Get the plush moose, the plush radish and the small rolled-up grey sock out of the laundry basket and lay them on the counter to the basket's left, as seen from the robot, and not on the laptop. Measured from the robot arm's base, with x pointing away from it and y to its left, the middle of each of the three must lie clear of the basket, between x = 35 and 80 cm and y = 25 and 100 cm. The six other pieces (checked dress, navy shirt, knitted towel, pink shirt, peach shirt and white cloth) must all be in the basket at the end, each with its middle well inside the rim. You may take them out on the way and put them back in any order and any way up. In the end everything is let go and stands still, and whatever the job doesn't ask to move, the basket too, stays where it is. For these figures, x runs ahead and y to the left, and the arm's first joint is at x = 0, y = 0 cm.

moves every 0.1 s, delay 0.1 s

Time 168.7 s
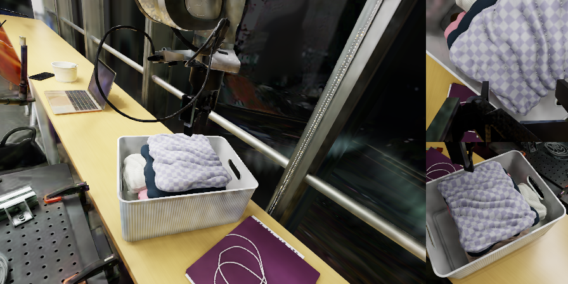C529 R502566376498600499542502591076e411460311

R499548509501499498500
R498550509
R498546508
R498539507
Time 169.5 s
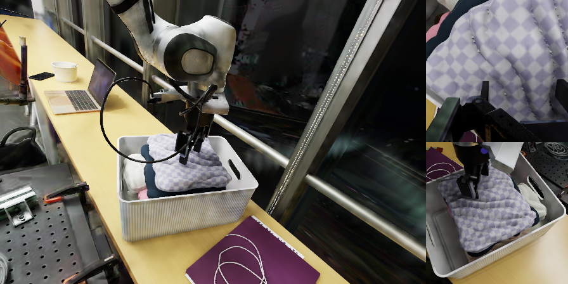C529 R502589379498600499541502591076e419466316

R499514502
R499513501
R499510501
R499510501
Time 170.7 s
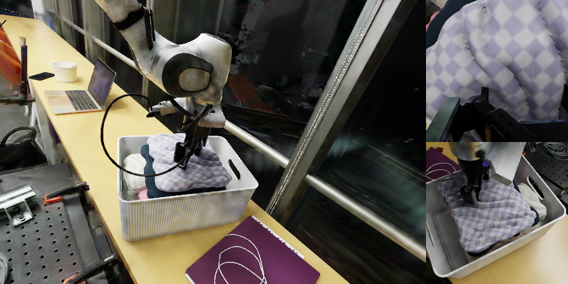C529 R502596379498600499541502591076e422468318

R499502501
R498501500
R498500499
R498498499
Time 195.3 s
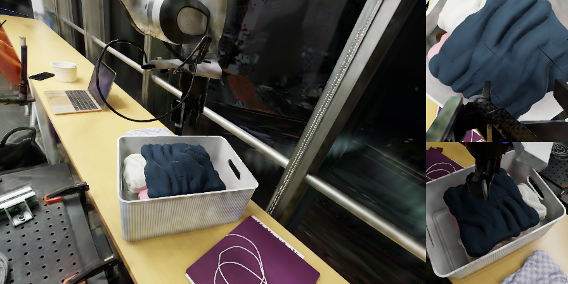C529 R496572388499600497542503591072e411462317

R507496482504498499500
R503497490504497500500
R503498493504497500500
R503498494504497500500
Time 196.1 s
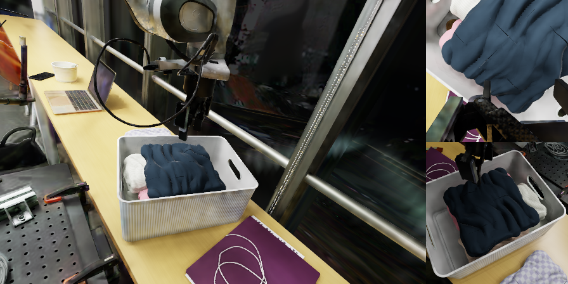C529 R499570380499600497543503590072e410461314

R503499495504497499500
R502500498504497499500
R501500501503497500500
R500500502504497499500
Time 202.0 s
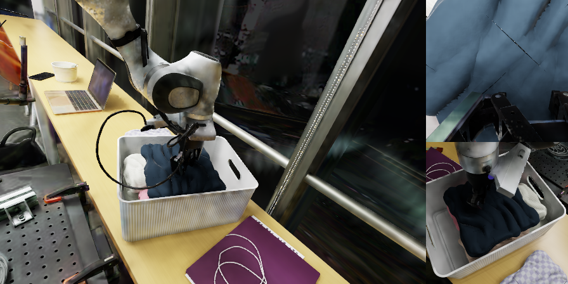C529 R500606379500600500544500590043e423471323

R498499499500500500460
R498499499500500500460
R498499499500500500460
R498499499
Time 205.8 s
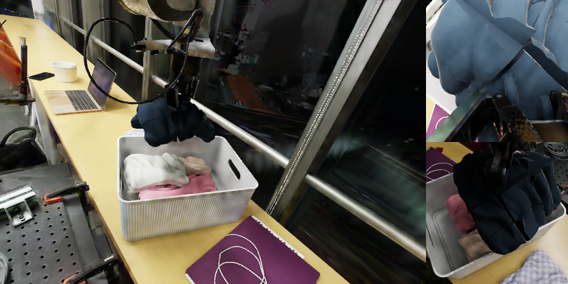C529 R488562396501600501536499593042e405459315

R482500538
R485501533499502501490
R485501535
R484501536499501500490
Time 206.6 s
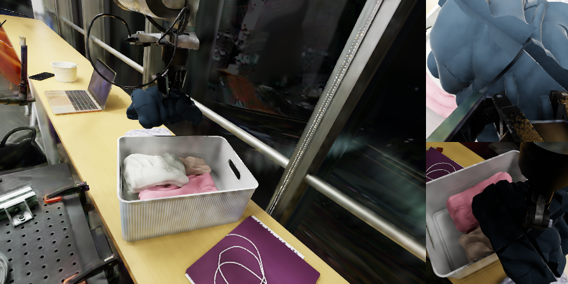C529 R477563417500600502533498594042e407464324

R484499540
R487499534498501500490
R486500536
R486501538
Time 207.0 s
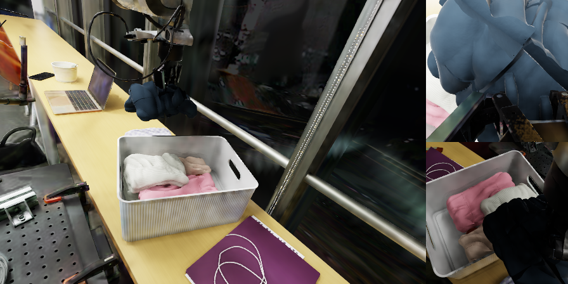C529 R473562428500600501531499595042e408467330

R484501542499502500490
R487501535
R488508535499501500490
R489514535
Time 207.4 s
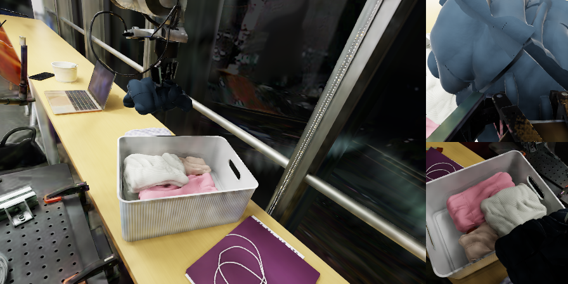C529 R468563439500600501530499595042e409472336

R488518539498501501490
R491516532
R495524528
R498531523499502500490
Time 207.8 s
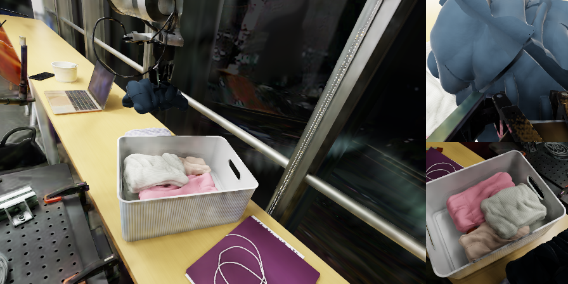C529 R464569449500600500528500596042e411478343

R500538522499501500490
R501531518
R503534516
R505537514502502499490
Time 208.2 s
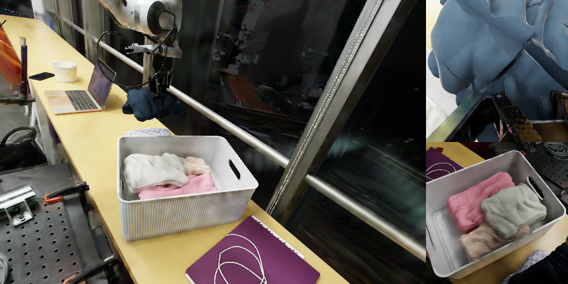C529 R463580453499600498526502596042e413485348

R507542511
R506535509502501499490
R507537507
R508538506
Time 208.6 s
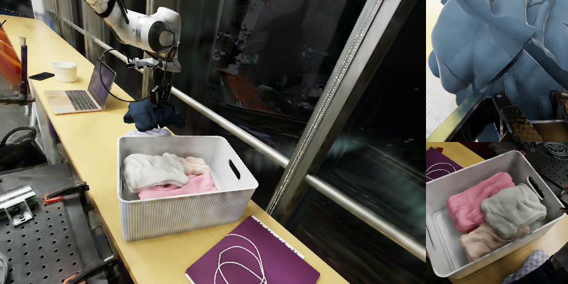C529 R464592454499600498526502597042e415491351

R508542505502500499490
R508535505
R506536500
R504535495
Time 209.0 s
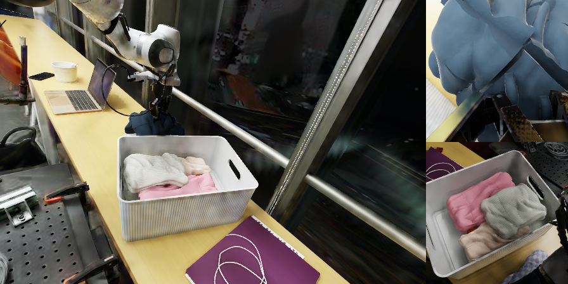C529 R465604455499600498526502597042e416495354

R503534492
R502528491
R500524489
R499520489
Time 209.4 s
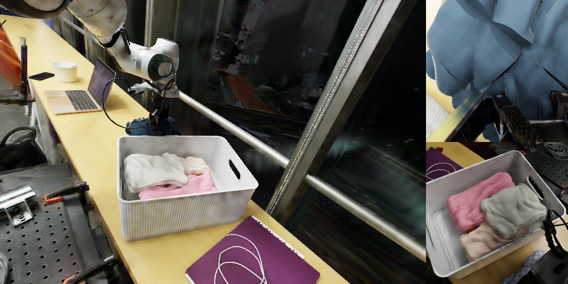C529 R466613453500600499526501597042e417498355

R498517489
R498514490
R499513490
R499512490
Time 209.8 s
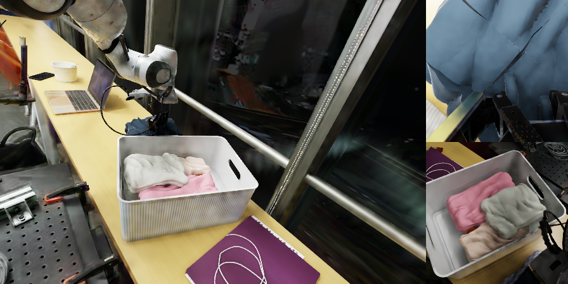C529 R465617451500600499525501597042e417499355

R500512491
R500512491
R499512491
R500511491
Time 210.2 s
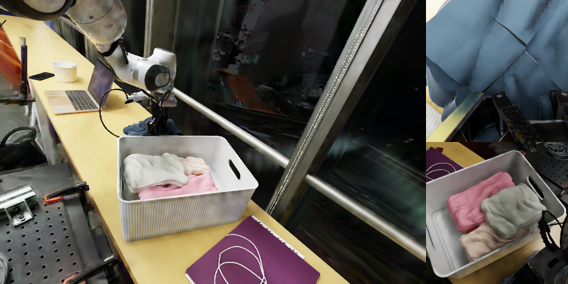C529 R465620450500600499525501597042e418499355

R500509492
R501506492
R501504493
R501504493
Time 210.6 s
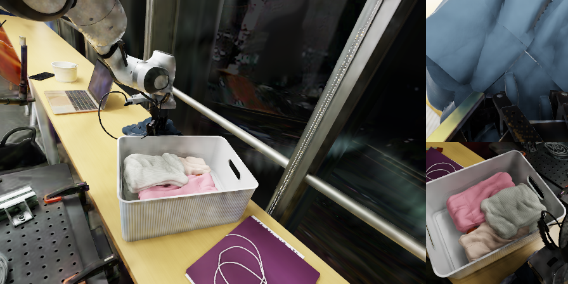C529 R464621449500600499525501597042e418499355

R501504493
R501504493
R501503494
R500500495
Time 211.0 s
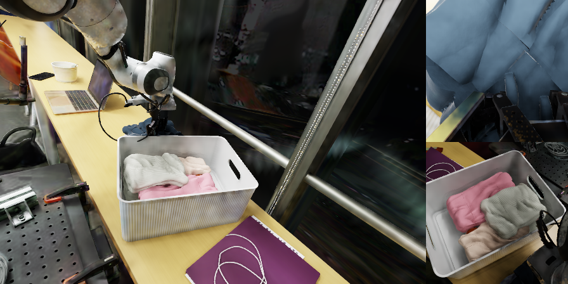C529 R465622449500600500526500597042e418499355

R498498497
R497497498
R497497498
R498497499
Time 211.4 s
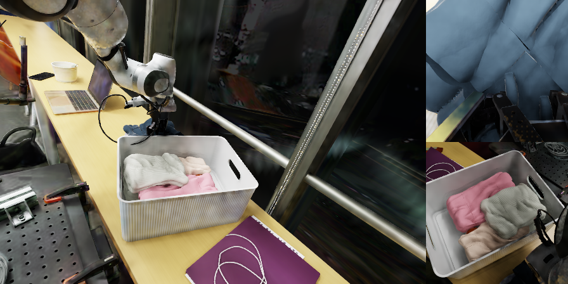C529 R465623448500600500526500597042e419499354

R499497500
R499497501
R500498501
hold
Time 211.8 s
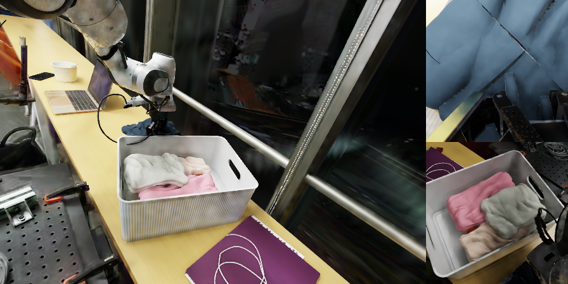C529 R465622447500600500526500597042e418498354

hold
hold
hold
R500499501500500500530
R500499501500500500530
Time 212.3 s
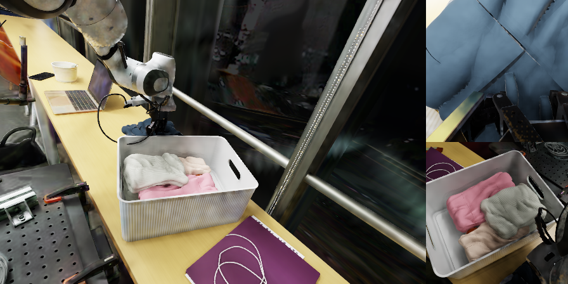C529 R465622447500600500526500597042e418498354

R500498501500500500530
R500498501500500500522
R500490501500500500512
R500483501
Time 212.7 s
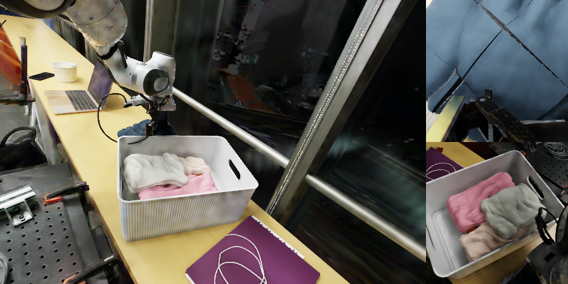C529 R465621448500600500526500597072e418497354

R499466500
R498452498
R498436496498501501500
R497425495498502501500
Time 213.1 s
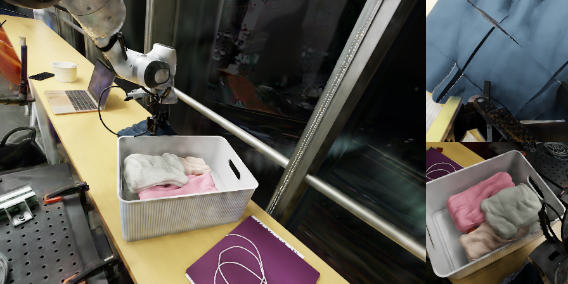C529 R466610449501600501526498597072e417492351

R496421491498503502500
R495421489499504502500
R498433472499506503500
R503446456499506503500
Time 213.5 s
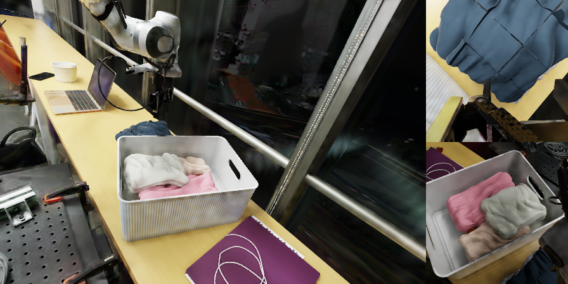C529 R467586448502600501527498596072e414482345

R506470446499506503500
R506487442499505503500
R505498442499504502500
R502503458
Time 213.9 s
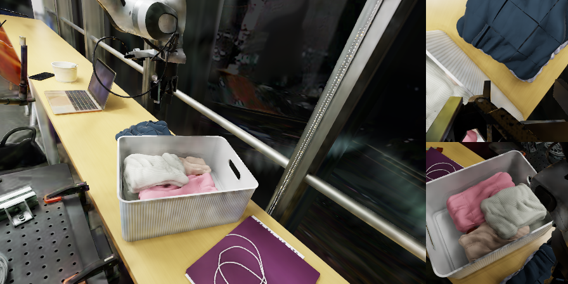C529 R471578432501600499532501595072e411473336

R502503462
R503502462502502501500
R506502458502502501500
R505500466502502501500
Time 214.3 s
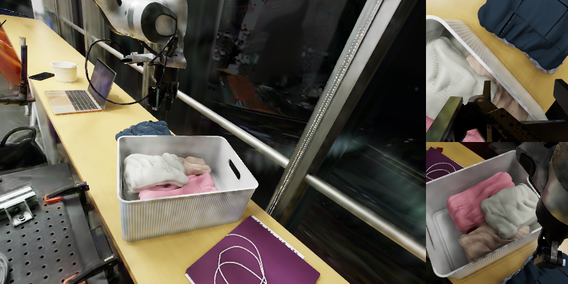C529 R473579420501600498534502594072e410468330

R506499465503502501500
R507499463503502501500
R508500459503502501500
R507499467503502501500
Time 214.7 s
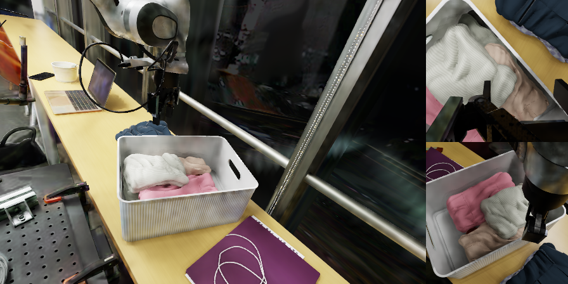C529 R476579408500600498536502593072e408464324

R507499466503502501500
R507499465503502501500
R509499461503502500500
R507499469503502500500
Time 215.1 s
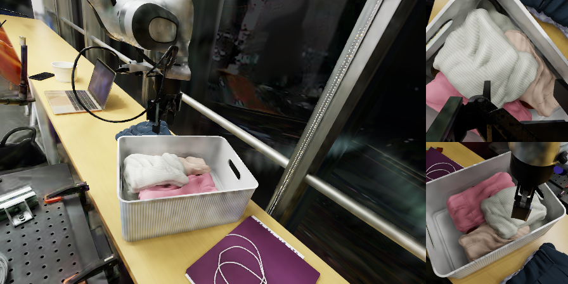C529 R478580396500600497537502593072e406461319

R507498470503502500500
R506498473503502500500
R507498474503501500500
R507498477503501500500
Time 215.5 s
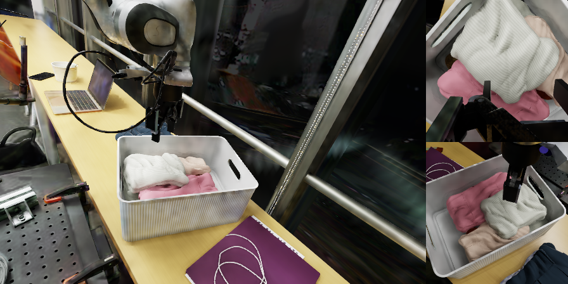C529 R481580386500600497539502592072e404459314

R506498481503501500500
R504497490503501500500
R504497493503501500500
R504498495503501500500
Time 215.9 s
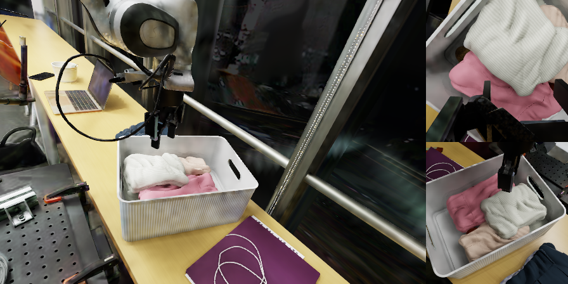C529 R482580380500600497539502592072e403458312

R504498495503501501500
R505498494503501501500
R506498494503501500500
R506497494503501500500
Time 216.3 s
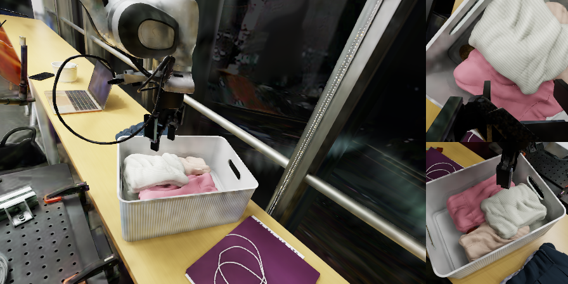C529 R482580377500600497540502592072e403457311

R505497496503501500500
R504497499503501500500
R503497502503501500500
R503497503503500500500
